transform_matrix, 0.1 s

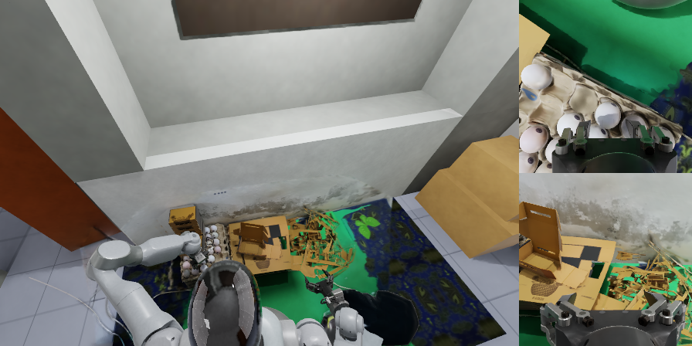R 307 -338 394, 80 20 -57, 27 -96 3, 97. L 408 266 256, 0 0 -100, -66 75 0, 51. Camera -56 -60 1543, 68 -1 -74, -3 -100 0
right matrix: 0.541 0.270 0.797 0.307 0.179 -0.962 0.204 -0.338 0.822 0.032 -0.569 0.394; gripper: 0.097
left matrix: -0.749 -0.662 -0.001 0.408 -0.662 0.749 -0.001 0.266 0.001 0.000 -1.000 0.256; gripper: 0.051

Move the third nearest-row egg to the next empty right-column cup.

left matrix: -0.749 -0.663 0.000 0.408 -0.663 0.749 0.001 0.267 -0.001 0.001 -1.000 0.239
